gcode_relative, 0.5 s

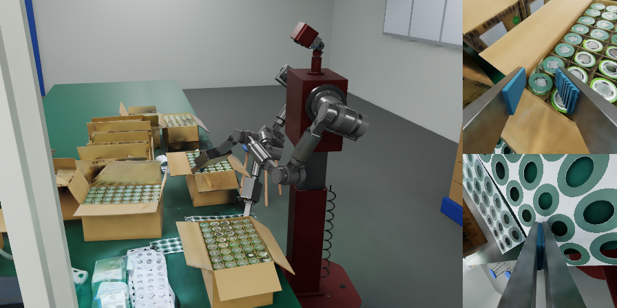R 291 114 16, 26 45 -85, -37 -77 -52, 0. L 480 -76 171, 53 -53 -66, -74 -67 -5, 38. Camera 527 1774 917, -10 -93 -34, -99 10 0

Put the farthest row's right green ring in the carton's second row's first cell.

T2 G91 G1 X2.0 Y3.5 Z12.3 A-1.0 B3.1 C-13.9 S35.7
